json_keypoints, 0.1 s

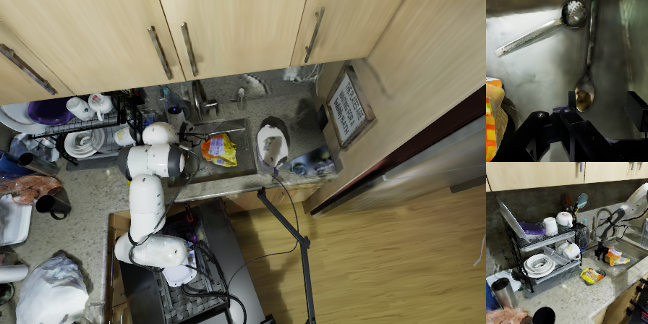R 540 -198 128, -17 17 -97, 39 91 9, 54. Camera -156 -297 1464, 34 -15 -93, -40 -92 0
{"arm": {"points": [560.3, -217.9, 244.3, 525.8, -231.6, 124.3, 554.9, -164.0, 131.0]}}

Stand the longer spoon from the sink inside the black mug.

{"arm": {"points": [576.6, -221.1, 221.2, 535.5, -232.2, 103.0, 569.6, -166.8, 108.2]}}
